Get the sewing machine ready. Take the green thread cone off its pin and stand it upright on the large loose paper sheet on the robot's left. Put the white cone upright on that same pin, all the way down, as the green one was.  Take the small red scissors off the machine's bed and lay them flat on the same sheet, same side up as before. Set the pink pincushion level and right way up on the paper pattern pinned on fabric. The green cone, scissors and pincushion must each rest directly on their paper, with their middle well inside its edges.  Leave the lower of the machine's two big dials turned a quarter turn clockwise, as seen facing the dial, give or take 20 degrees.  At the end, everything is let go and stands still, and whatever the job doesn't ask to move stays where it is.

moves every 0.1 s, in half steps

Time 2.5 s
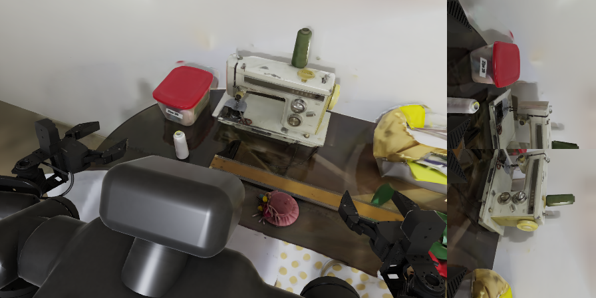C550 R584649344502527596600499498108e541668219 L423653396551527582584502446108e386670268

R493504519500500500460
R485508537500498500460
R469516570502496501465e552500517
R460522591502494501480e564502529
R442532607502490501495
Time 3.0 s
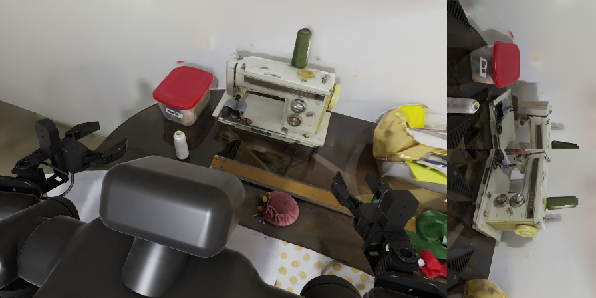C550 R579653359502526597600498499069e549669224 L423653396551527582584502446108e386670268

R438528618504490501500
R429530620503490503500
R428528619504490501500e540518587
R423526616504488501500e529514585
R422532612504488501500
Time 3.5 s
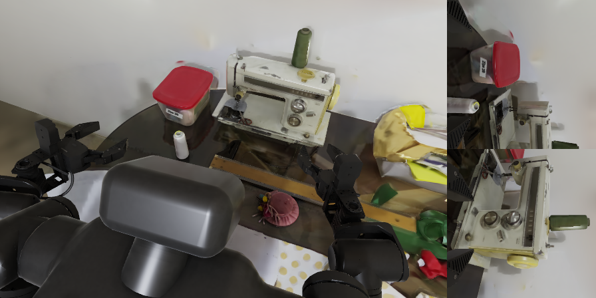C550 R563661388494522597600499506068e557674244 L423653396551527582584502446108e386670268

R420528610507490502500
R415534608505490503500
R411534602504488501500
R408532599504488501500
R405534594505488503500
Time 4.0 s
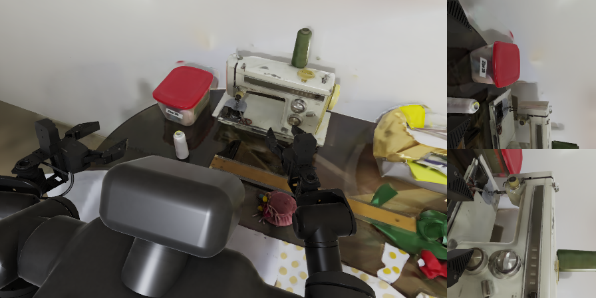C550 R542669413486517597599500515068e553677265 L423653396551527582584502446108e386670268

R400534591507486502500e488492580
R401534580507486502500e494488572
R409534570504488501500
R428526550502490501500
R445516535502492499500
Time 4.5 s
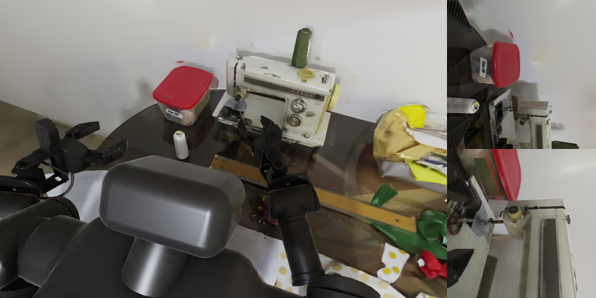C550 R521677430476512596597500524068e549675281 L423653396551527582584502446108e386670268

R474508519e510490522
R489502507e515492510
hold
hold
hold
R496512516
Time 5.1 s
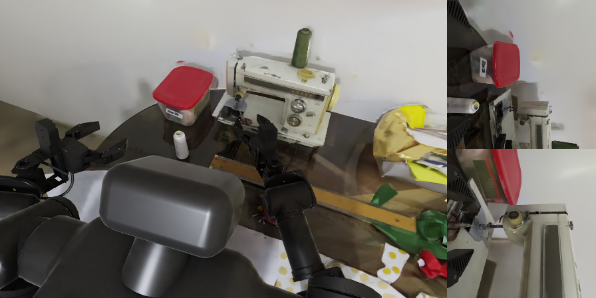C550 R519678432475512596597500525068e550674284 L423653396551527582584502446108e386670268

R493522529
R488528534
R488530534e505482540
R492528525e515482531
R498526515
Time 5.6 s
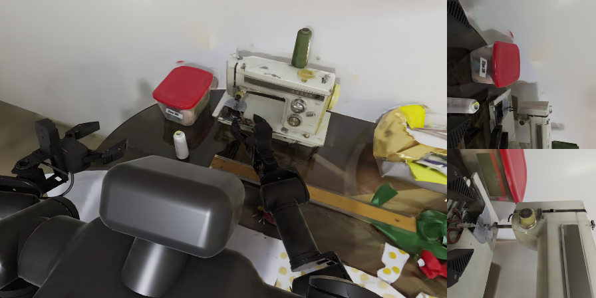C550 R517684439475512596597500525068e549671291 L423653396551527582584502446108e386670268

R500516506500500500489
R498508501500500500489
R498508499500500500472e522490505
R497508497498500501477e527488507
R498508499498498499484
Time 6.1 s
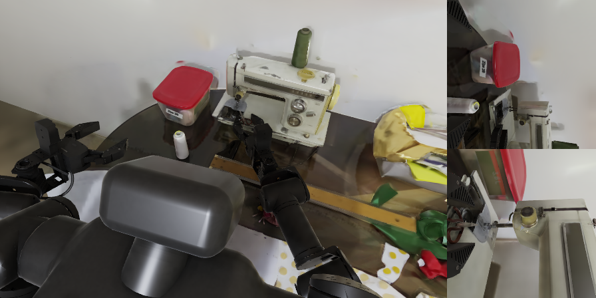C550 R517685440475511596597500525051e552669293 L423653396551527582584502446108e386670268

R498508499498500499488
R499504498498500501488
R501498498498500501488
R501488498e528488505
R502480499e531484506
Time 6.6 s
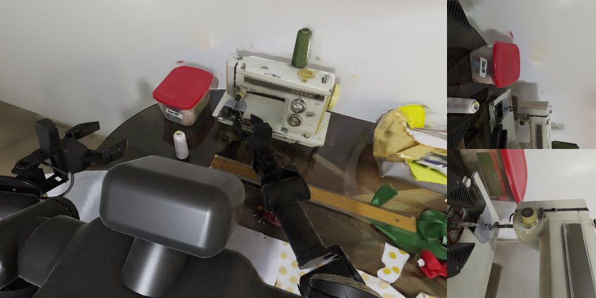C550 R517684440475512596597501525051e553669293 L423653396551527582584502446108e386670268

R501480502
R499484502
R501490502
R501492502
R501492502
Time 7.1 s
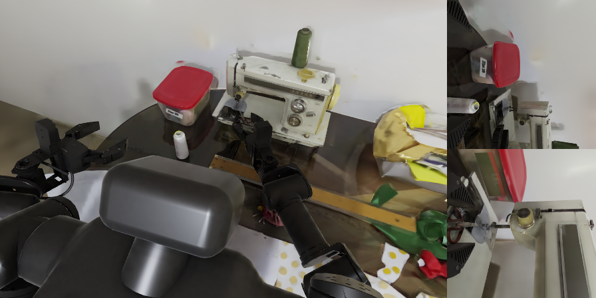C550 R517683440475512596597500526051e555668293 L423653396551527582584502446108e386670268

R500492500
R500496500
hold
hold
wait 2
R506490478
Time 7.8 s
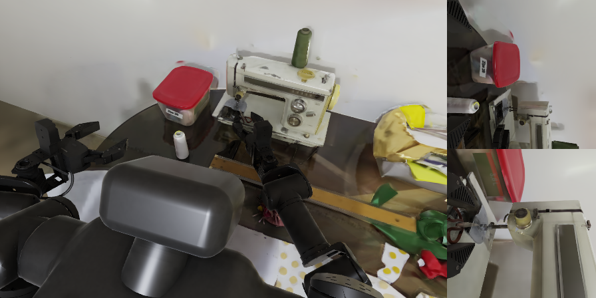C550 R517682439475512596597500526051e557668292 L423653396551527582584502446108e386670268

R513482455
R498478422499494498490
R480476400499486498490
R438486401498474499490
R408500411495464497490
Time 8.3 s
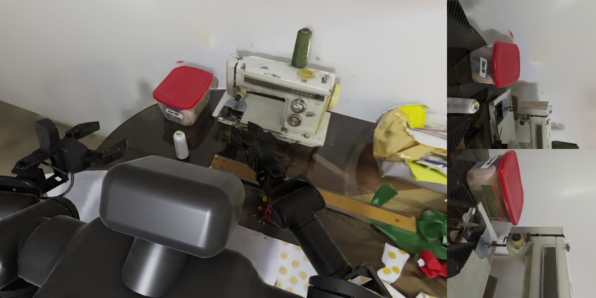C550 R510677419462513592592499538051e567668279 L423653396551527582584502446108e386670268

R388506414495462495490
R391508417495464495490e506504478
R389506416495464497490e497506480
R391506417497466497490
R389504418497468497490
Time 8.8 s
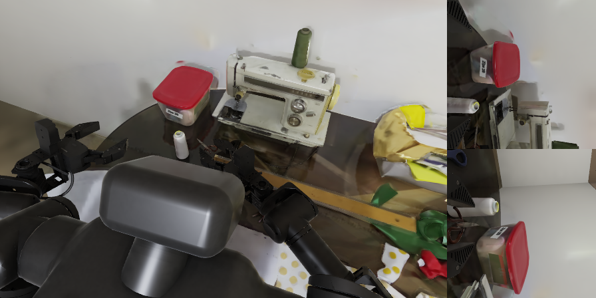C550 R482678399436518575576498565051e569668275 L423653396551527582584502446108e386670268

R391506417495468497490
R391502417498470499490
R390502420498470499490
R387502416497472497490
R390498420499474496490e462518506
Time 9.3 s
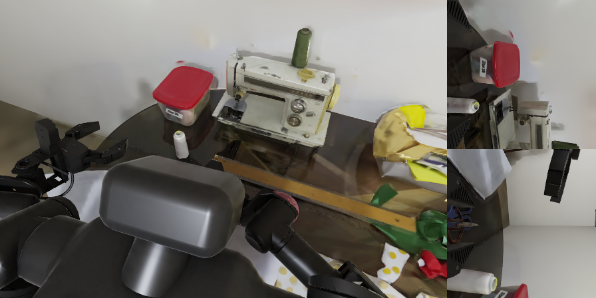C550 R455680378420523556557498582051e565670277 L423653396551527582584502446108e386670268

R387498416498474499490e453522502
R387502416496478501490
R389502416498478501490
R388502414498478499490
R393514425498482499490
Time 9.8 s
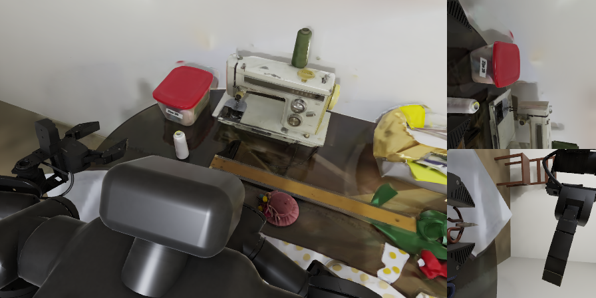C550 R427681358411525539540500591051e554674279 L423653396551527582584502446108e386670268

R398524434498486499490
R421556459498490499490
R441574481500494500490
R470574496
R482556496
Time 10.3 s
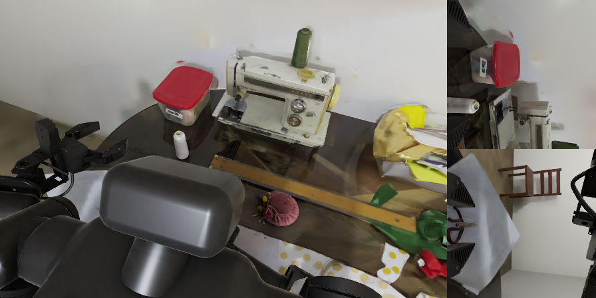C550 R412694352409525534535499594051e544676280 L423653396551527582584502446108e386670268

R494534500
R497522497
R497510497498498501518
R497504497498498501518e505496511
R498500499500500500514e507496511
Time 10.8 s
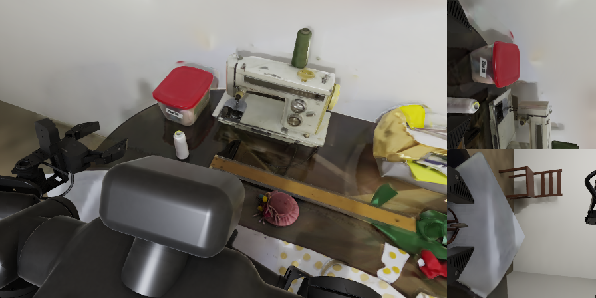C550 R412698352409525533535501594064e543676280 L423653396551527582584502446108e386670268

R500500500502500499506
hold
hold
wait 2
R510476497
R517450495
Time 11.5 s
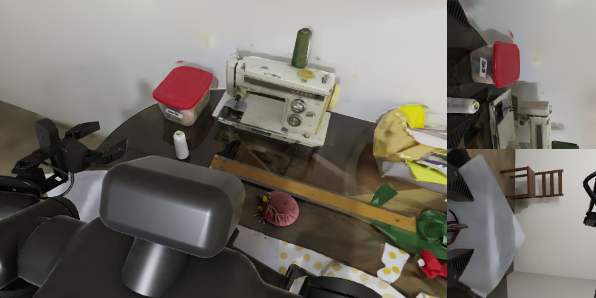C550 R413696351409526533534501594068e546675281 L423653396551527582584502446108e386670268

R552432517500500500533
R586434535499500496532
R615460558502502493525
R623480565502502493510
R633498564500502492500
